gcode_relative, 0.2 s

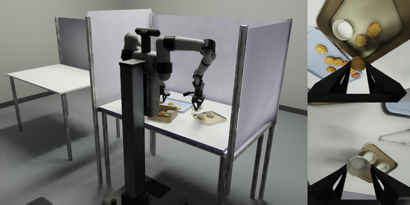R 345 -207 93, -2 1 -100, 97 24 -2, 60. L 296 82 89, 0 1 -100, -89 45 0, 39. Base. Camera -1312 -1149 819, 73 59 -34, 63 -78 0

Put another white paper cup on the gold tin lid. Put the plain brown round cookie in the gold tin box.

T1 G91 G1 X21.3 Y-22.4 Z3.3 A-0.1 B-0.7 C0.0 S58.4
T2 G91 G1 X-21.9 Y-16.6 Z-3.1 A0.4 B0.3 C-0.1 S37.3
